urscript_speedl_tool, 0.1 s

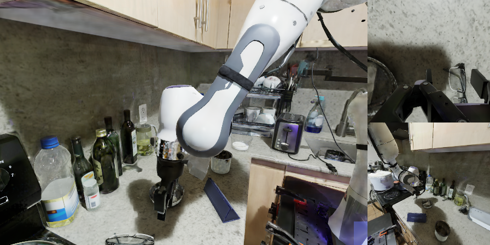R -45 395 405, -10 99 -10, -25 -13 -96, 55. Camera 485, 1 31 95, 100 -2 0

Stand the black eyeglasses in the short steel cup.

speedl(in_tool([-0.078, 0.039, 0.059, 0.00, 0.02, -0.36]), a=5)
rq_move(93)
